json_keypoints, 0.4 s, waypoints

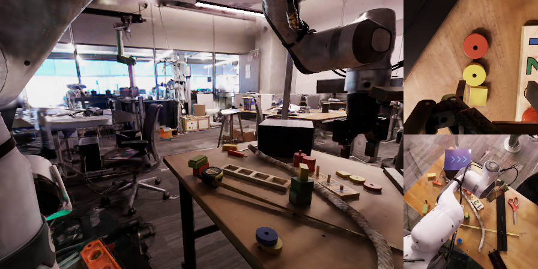R 713 -180 82, -2 -2 -100, -85 52 1, 65. Camera 69 -308 265, 62 75 -22, 77 -64 -3
{"arm": {"points": [715.7, -177.6, 202.2, 749.8, -202.4, 82.0, 677.0, -157.8, 82.5]}}

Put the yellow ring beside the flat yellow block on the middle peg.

{"arm": {"points": [735.8, -182.4, 135.1, 769.1, -202.4, 15.3, 703.6, -163.2, 14.9]}}
